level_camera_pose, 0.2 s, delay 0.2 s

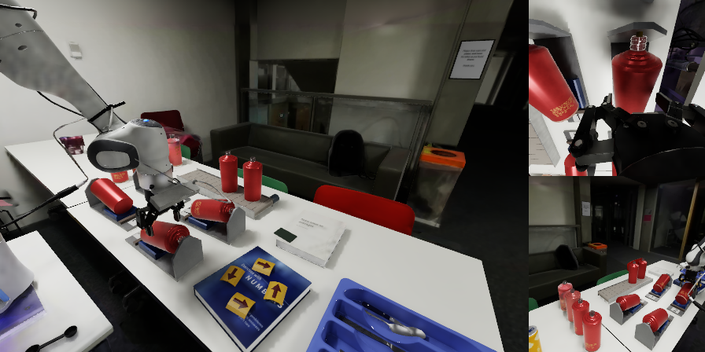R -310 455 579, -4 100 4, -57 0 -82, 87. Camera 570, 1 41 91, 100 -2 0
R422614395496600504443500418087

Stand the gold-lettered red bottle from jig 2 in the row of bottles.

R422621395496600503444500417087
